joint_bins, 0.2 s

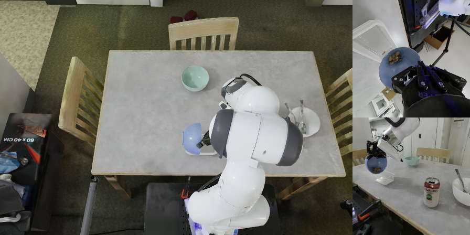R joints -2 7 -14 -145 38 101 -107, 297 67 177, -41 72 -56, -72 12 69, 6. Camera -151 159 1333, 45 1 -89, 1 -100 -1

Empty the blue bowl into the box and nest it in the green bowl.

118 145 126 139 131 111 109 0
